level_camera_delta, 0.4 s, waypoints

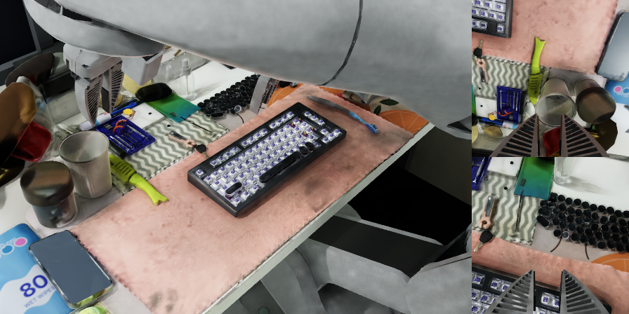R 53 650 905, -25 96 15, 51 0 86, 34. L -228 523 703, -24 95 20, -57 3 -82, 29. Camera 723, 0 67 75, 100 0 0

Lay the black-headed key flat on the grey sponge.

R396514446501482502501 L500500500500500500501
